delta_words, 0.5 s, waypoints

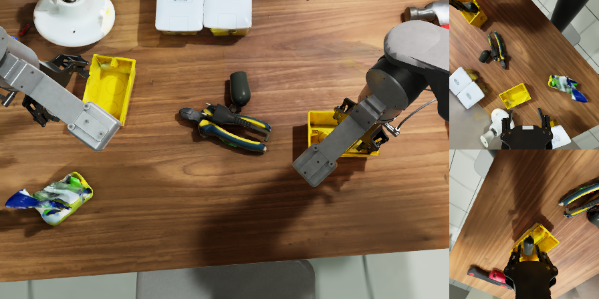R 199 805 223, 1 100 0, -65 1 76, 38. L -238 725 263, 11 99 13, -59 17 -79, 70. Camera 850, -1 97 24, 100 1 0

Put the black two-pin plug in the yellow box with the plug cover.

R left 25 up 47 away 6 tipaway 1 cw 11 tipleft 3 close 18 L right 0 tipaway 0
